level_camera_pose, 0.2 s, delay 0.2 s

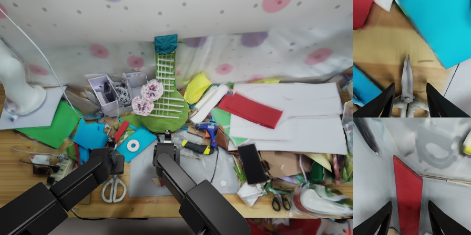R -32 817 186, 0 100 2, 100 0 -5, 53. L -245 821 148, 1 99 -10, 100 0 8, 45. Camera 836, 1 90 43, 100 -1 0
R492704297500600502600500495053 L439705287501599490600500508045

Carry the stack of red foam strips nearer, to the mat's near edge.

R492707295499600500600501495055 L439705287501599489600500508046
